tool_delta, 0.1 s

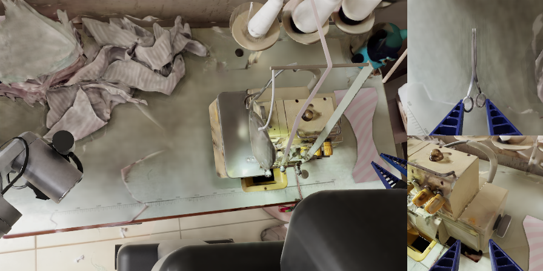R 583 797 108, -54 48 69, 79 2 61, 32. L -161 967 83, -13 99 7, 22 -4 98, 25. Camera 1012, 20 96 18, 98 -20 0

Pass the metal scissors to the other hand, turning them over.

R496489498503502499499 L496501496498499499494
